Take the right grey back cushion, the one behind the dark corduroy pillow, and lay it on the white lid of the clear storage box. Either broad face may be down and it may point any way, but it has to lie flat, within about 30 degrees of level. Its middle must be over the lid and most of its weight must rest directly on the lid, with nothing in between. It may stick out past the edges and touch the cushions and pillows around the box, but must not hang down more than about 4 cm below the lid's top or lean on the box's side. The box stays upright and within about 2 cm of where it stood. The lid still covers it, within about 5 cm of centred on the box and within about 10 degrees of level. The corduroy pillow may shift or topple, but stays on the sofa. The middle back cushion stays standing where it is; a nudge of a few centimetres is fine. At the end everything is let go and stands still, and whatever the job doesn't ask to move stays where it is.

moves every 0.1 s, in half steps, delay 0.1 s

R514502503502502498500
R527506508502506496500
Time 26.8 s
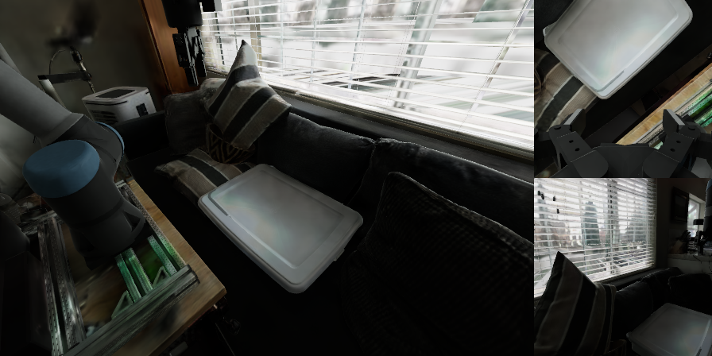C537 R456532396499600501501501400085

R561512516505512492500
R592518524507518487500
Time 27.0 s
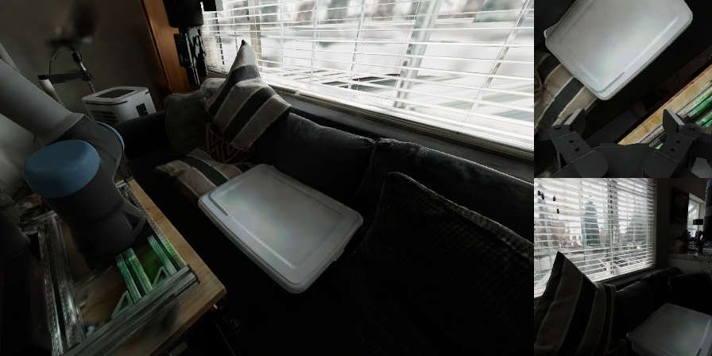C537 R457532397500600502500502400085

R635528535511528481500
R668534544512534475500
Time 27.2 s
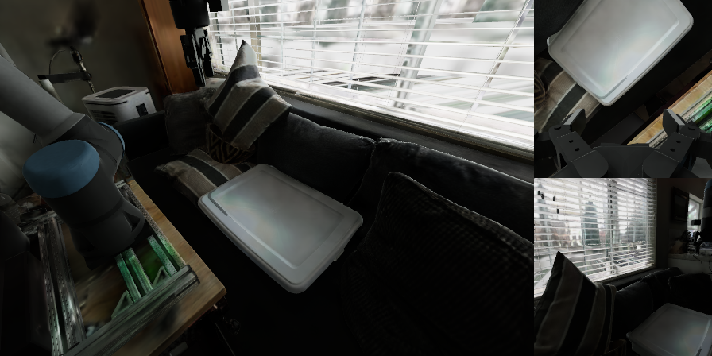C537 R462533398502600503497503400085

R694540550514540471500
R712542555514544469500
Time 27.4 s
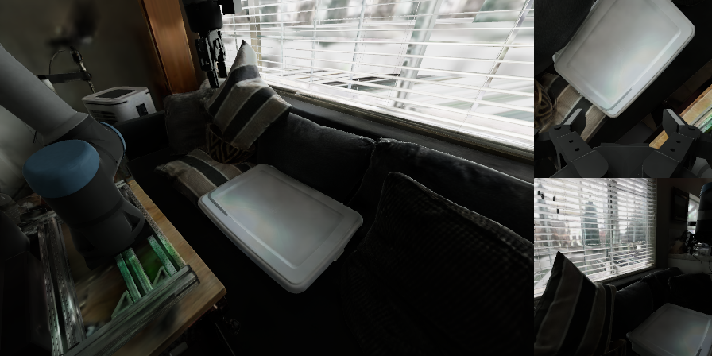C537 R472535400507600505490506401085

R721544557514546467500
R727546558512548465500
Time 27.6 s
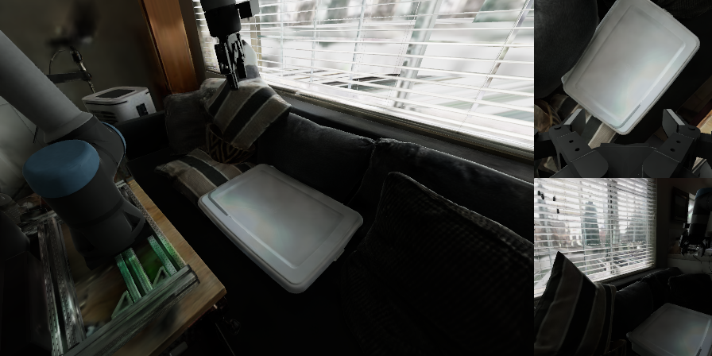C537 R484537404514599507482510402085

R729548558512550465500
R729548558509550463500
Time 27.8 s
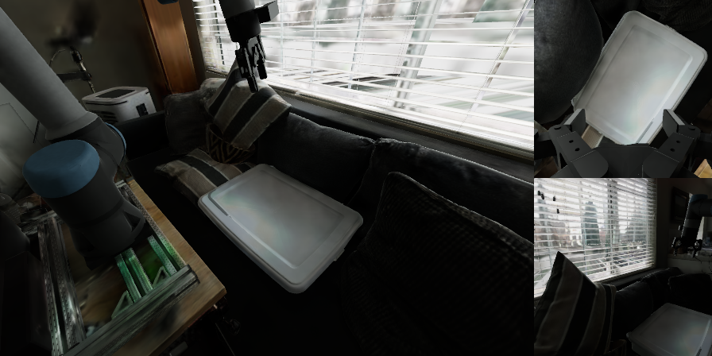C537 R498540407522597508473514405085

R729548558507550463500
R729548558505550464500
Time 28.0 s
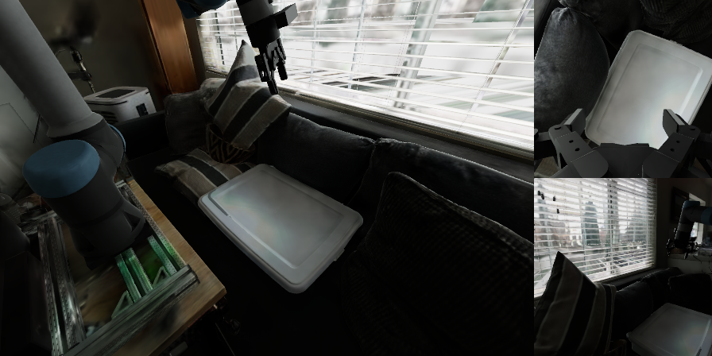C537 R508542410528596507467517407085

R729548560503552464500
R729548560503552462500
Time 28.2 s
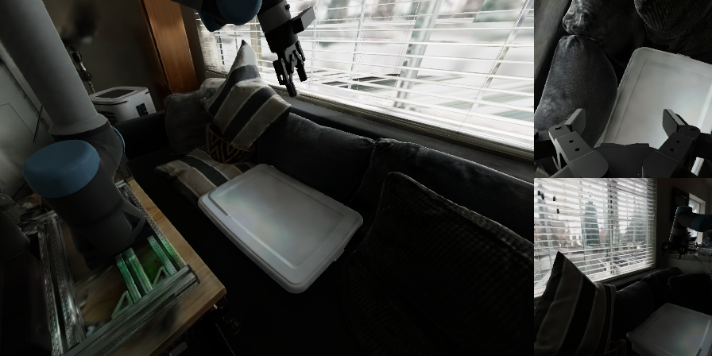C537 R522545413536593505459521411085

R725548560501552464500
R723548558499552464500
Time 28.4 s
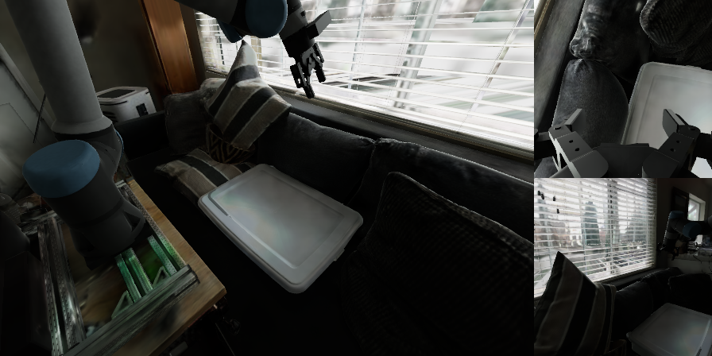C537 R540548417546589500449526418085

R700544554498548468500
R682542549498544470500
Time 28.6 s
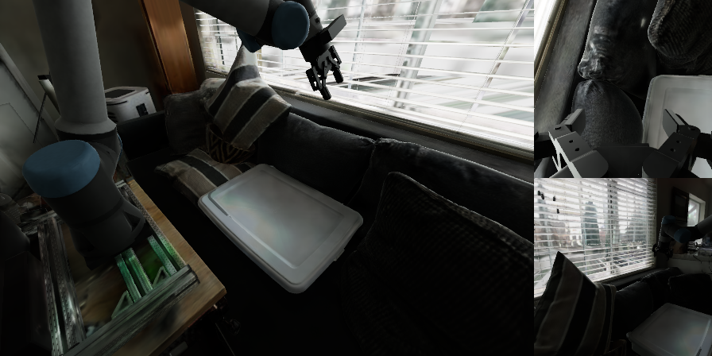C537 R554550421552585495443530424085

R641534538498536476500
R608528530497528482500
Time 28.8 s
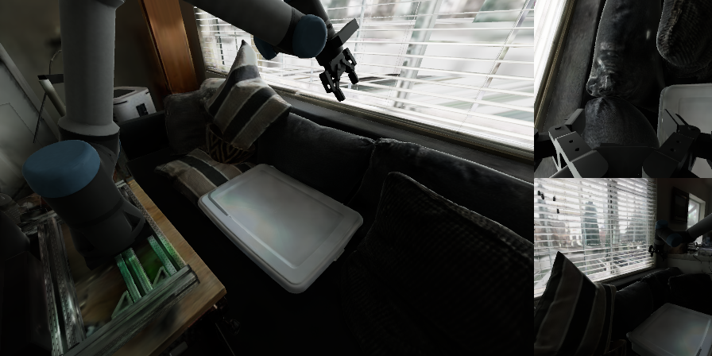C537 R565552424557582489438534430085

R570520521497518488500
R541514513498510494500
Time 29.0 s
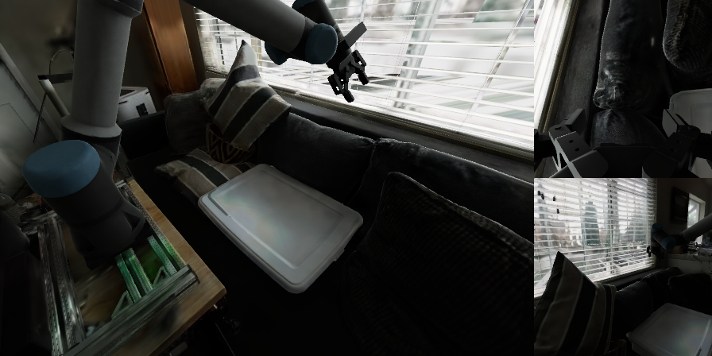C537 R572554425559579485435536434085

R521510509
R508508505
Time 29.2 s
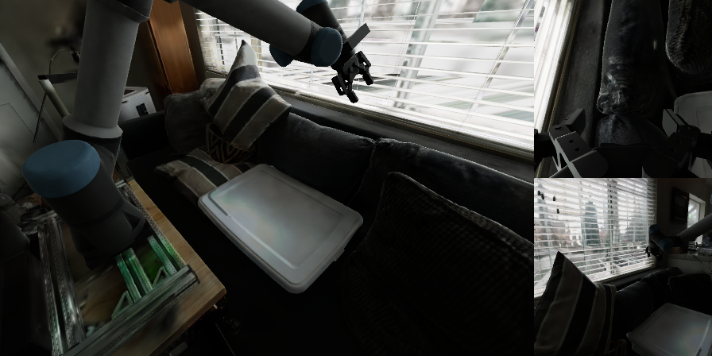C537 R576554426560578483434537435085

R502508504
R500508504
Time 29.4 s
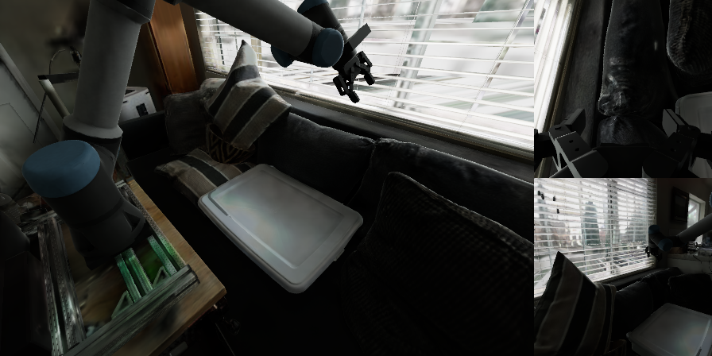C537 R576555426561578483434538435085

R498506502
R498504502
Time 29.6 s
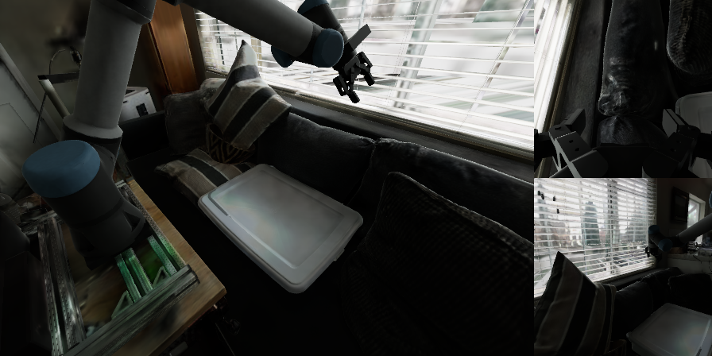C537 R576555427561578483433537435085

hold
hold
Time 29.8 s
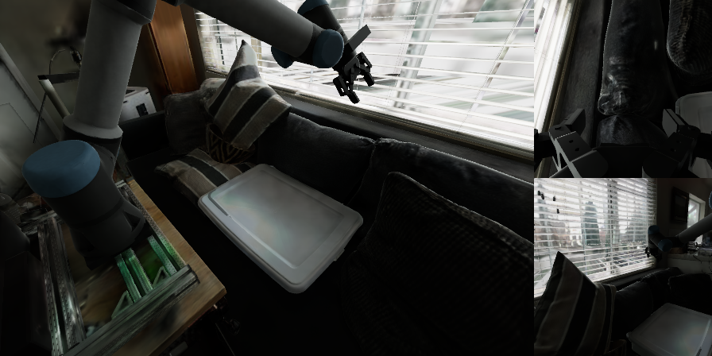C537 R576555427560578483433537435085

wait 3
R512506495
R523512490498502498500
R553530478496504498500
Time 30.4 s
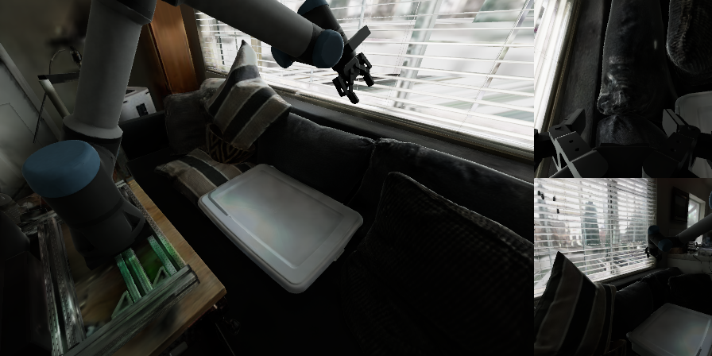C537 R576556427560578482433537435085

R580544466494506496500
R613562452490508497500
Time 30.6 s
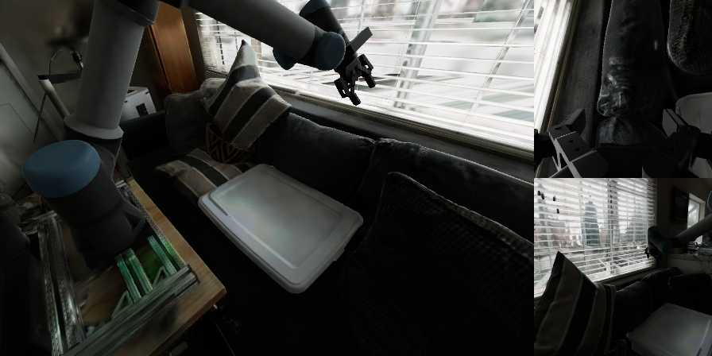C537 R578557427560578482433537435085

R640576440488510495500
R658586433486512495500
